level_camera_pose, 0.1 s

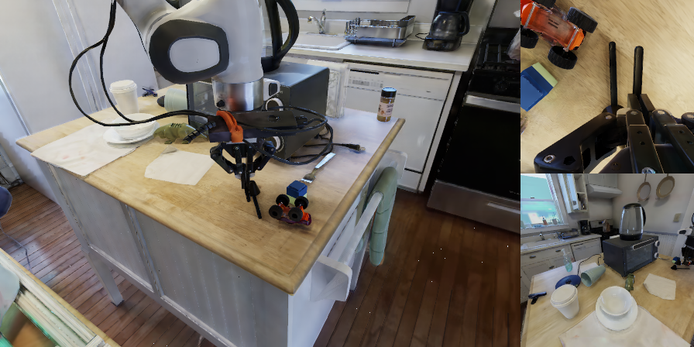R -43 356 512, 0 100 0, -99 0 -16, 7. Camera 417, -2 55 84, 100 3 0
R489589378500600500401500484007

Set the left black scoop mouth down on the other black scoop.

R493590378500600500401500483000
